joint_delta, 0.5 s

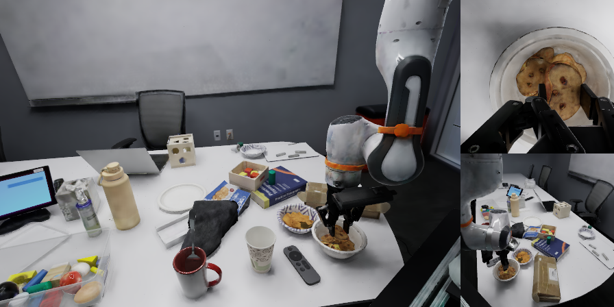R joints -15 19 10 -161 -44 176 65, 308 33 80, -8 0 -100, 46 89 -3, 40. Camera 13 590 615, 76 -49 -42, -57 -82 -7

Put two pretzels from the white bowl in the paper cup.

R463467542481532490471499
